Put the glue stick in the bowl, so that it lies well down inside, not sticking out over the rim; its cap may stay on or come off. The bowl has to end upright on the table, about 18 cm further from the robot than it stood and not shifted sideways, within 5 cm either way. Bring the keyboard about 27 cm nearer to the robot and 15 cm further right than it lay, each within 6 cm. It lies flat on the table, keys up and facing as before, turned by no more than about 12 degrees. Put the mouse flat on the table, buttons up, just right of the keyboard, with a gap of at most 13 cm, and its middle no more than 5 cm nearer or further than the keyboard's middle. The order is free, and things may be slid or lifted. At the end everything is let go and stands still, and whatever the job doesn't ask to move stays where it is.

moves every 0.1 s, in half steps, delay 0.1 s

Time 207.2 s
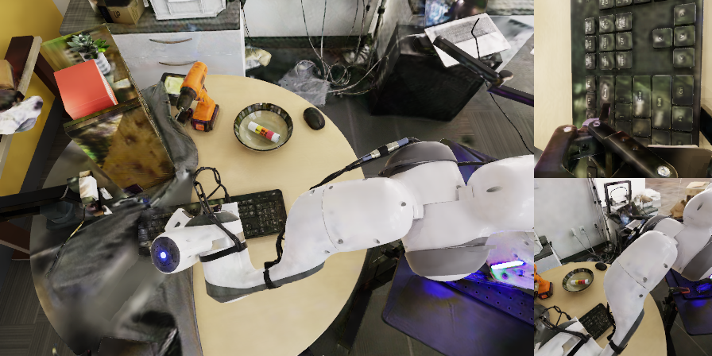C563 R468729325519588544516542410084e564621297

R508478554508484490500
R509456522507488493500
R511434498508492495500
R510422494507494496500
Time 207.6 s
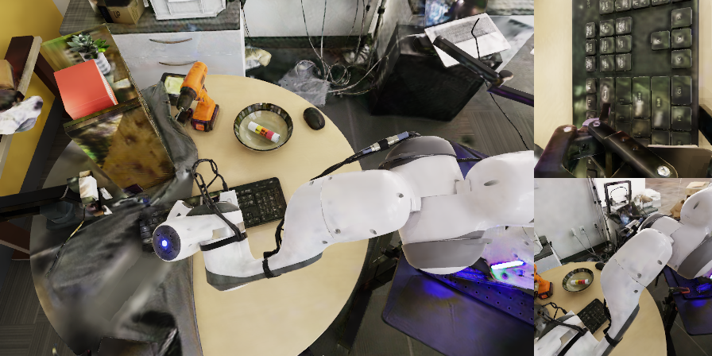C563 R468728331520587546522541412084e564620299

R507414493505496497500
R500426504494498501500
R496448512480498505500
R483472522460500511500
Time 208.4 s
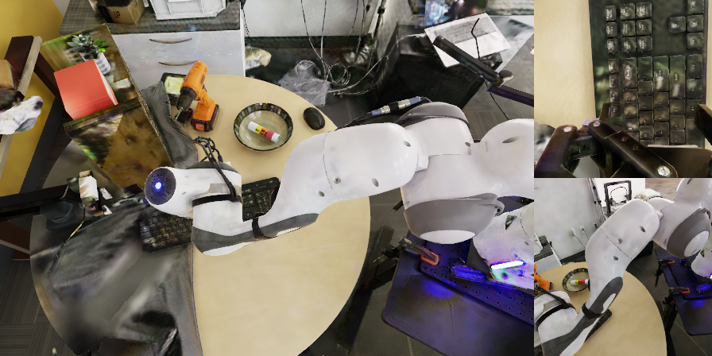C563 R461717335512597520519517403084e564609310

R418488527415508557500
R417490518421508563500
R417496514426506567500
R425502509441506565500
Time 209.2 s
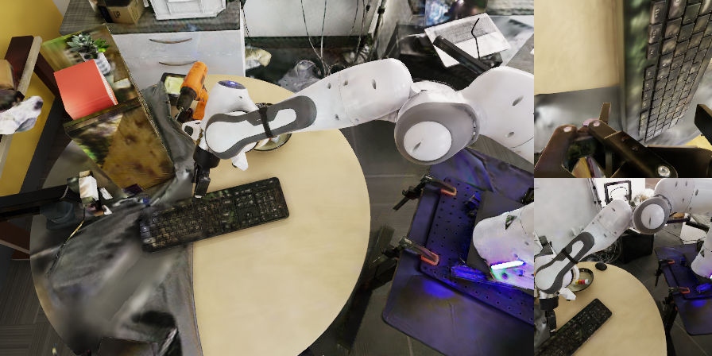C563 R444717346461579454521459411084e573619339

R469492484496502517500
R473490484499502510500
R478490483501502506500
R482492486
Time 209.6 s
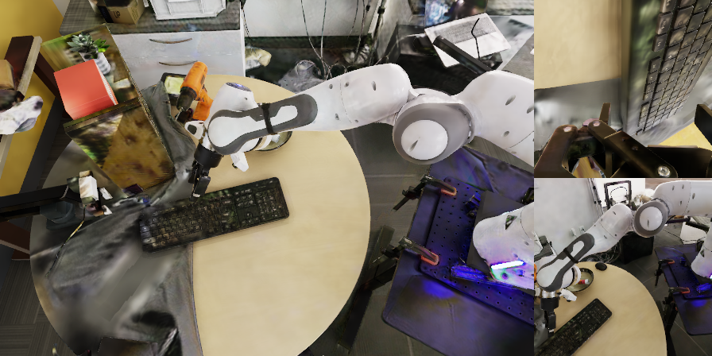C563 R441717346455575451523456413084e574623340

R484494486
R487496487
R491500489
R497500495
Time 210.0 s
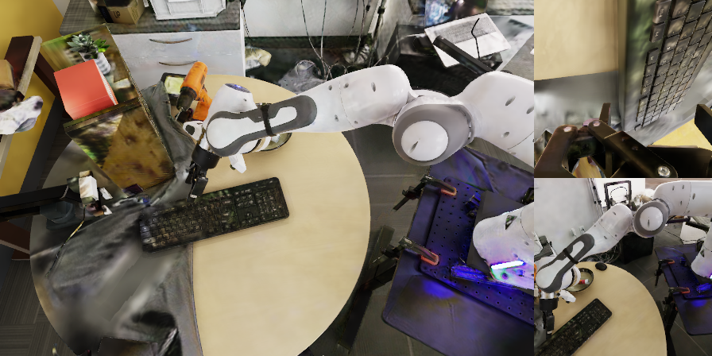C563 R439716344454574451523457413084e574623339

hold
hold
R504500502
R504500502
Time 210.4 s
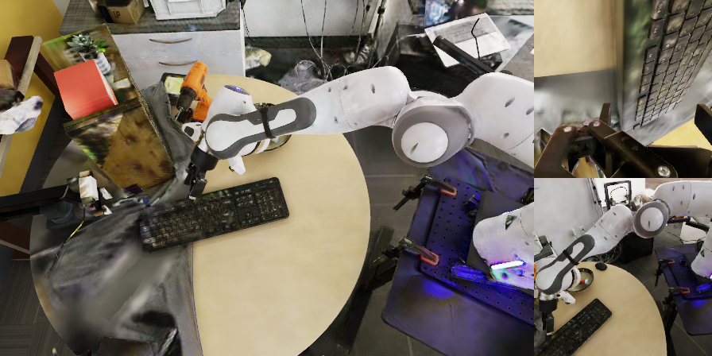C563 R439716344453574452523458412084e573623339

R504500502
R504500502
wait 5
R515514493501496494500
R527528490502494487500
R527544483503494489500
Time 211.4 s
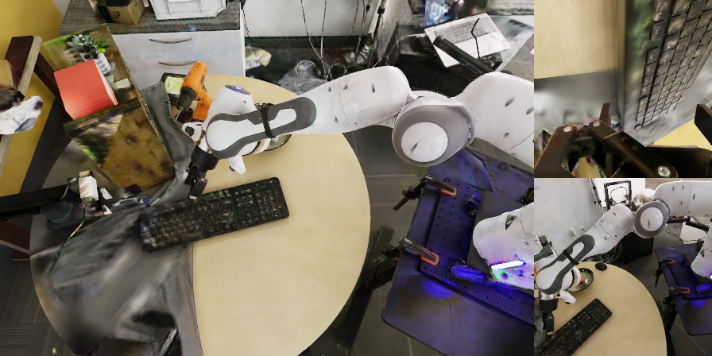C563 R439717344454574452523458412084e573623339

R523556481503494489500
R517554478505496492500
R512546481504496495500
R505534485504496495500
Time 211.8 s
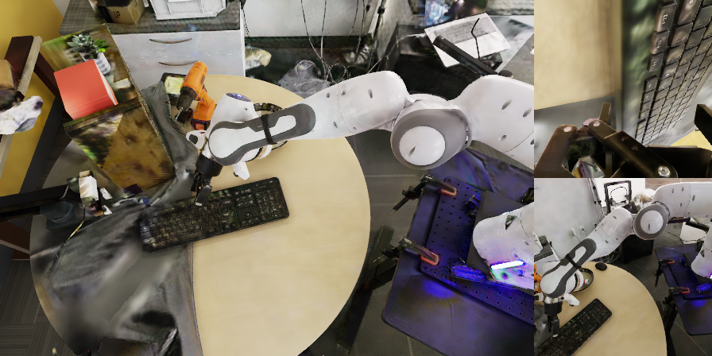C563 R443723341457575450523456413084e573625338

R502524492507498496500
R501516490507496493500
R502510487508494490500
R501504478509490492500
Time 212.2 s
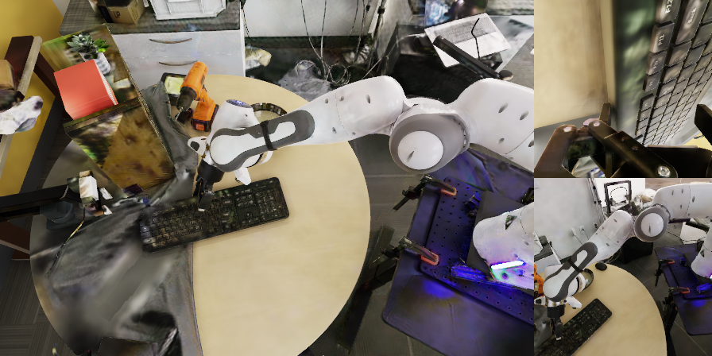C563 R444726338459576450524456414084e573626337

R501500471507488493500
R503498451504482495500
R505496436502476496500
R507494428502474496500e484502463
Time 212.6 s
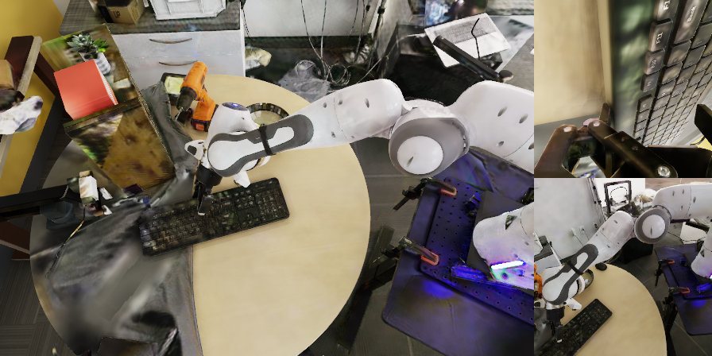C563 R444727335462577450528457414084e572626336

R507494425502472496500e484500463
R512494424501472494500
R514490421501472494500
R517490421501472494500
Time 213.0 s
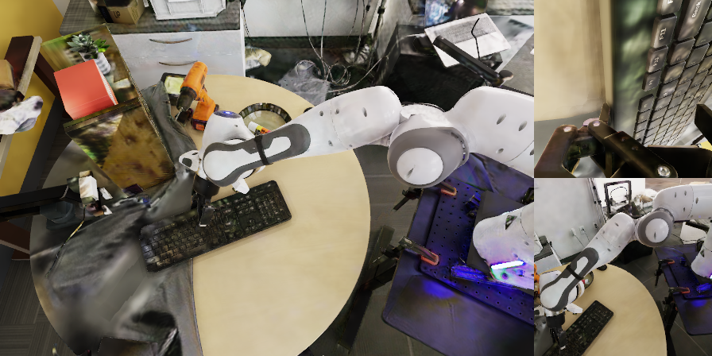C563 R445727325468578446537458417084e571626332

R519490425501472494500
R524490429502470492500
R529490430502468492500
R532492431505468490500
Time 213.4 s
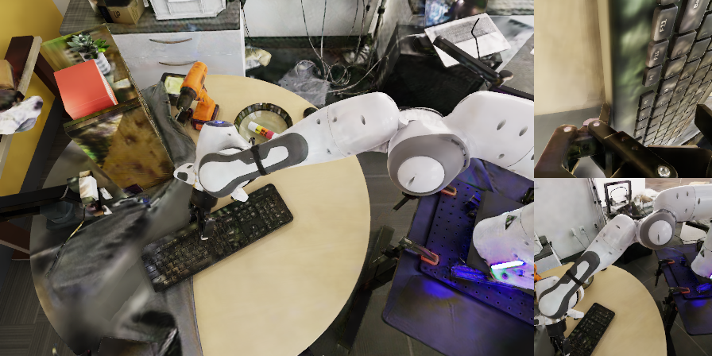C563 R447727315475578443547458422084e570626329

R535494431508466490500
R537494435510466489500
R540494435510466489500
R542494443511466488500
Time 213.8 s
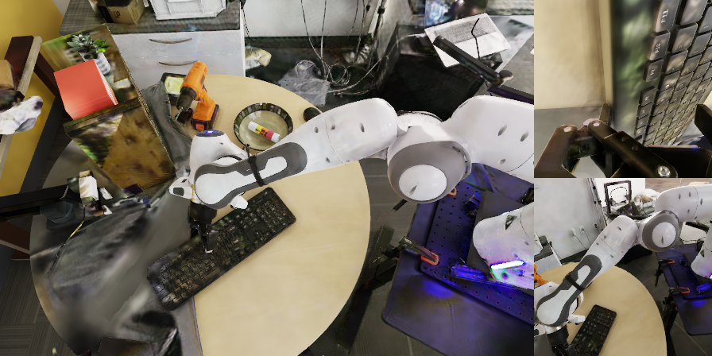C563 R451727305485579440556457429084e568626325

R543494448513466487500
R546494453515466486500
R548494456515466486500
R554494455518464484500
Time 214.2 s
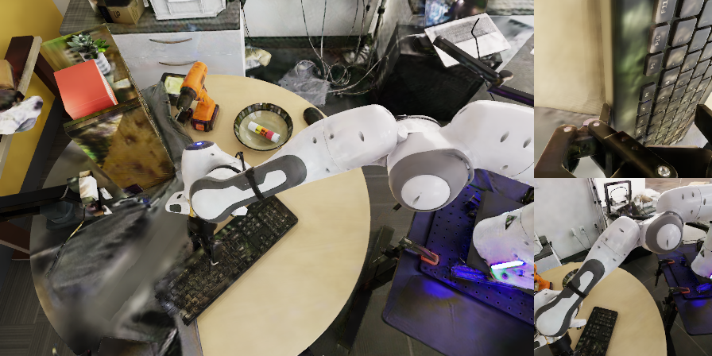C563 R456727296496581442564457436084e567625322

R560494453520460483500
R564494455524460482500
R565494460524460482500e488476446
R566496466526460481500e490476445
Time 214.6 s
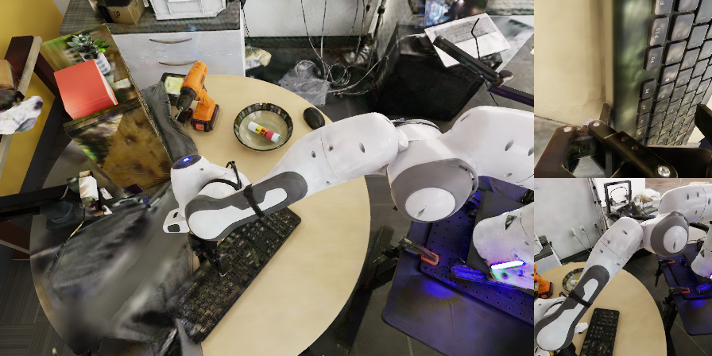C563 R463728289510585448572458445084e566623317

R568494469528460480500
R567490468528462480500
R566490471530462479500
R555486482527466483500
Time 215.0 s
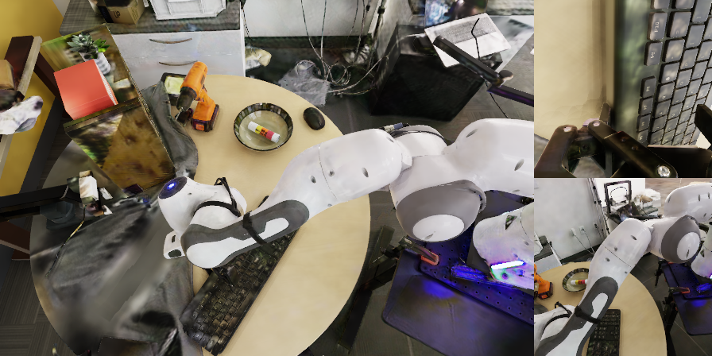C563 R471729283524589461578458454084e565621309

R544480491525472487500
R515456509518482496500
R495432522513488499500
R490422525510492501500e498444504
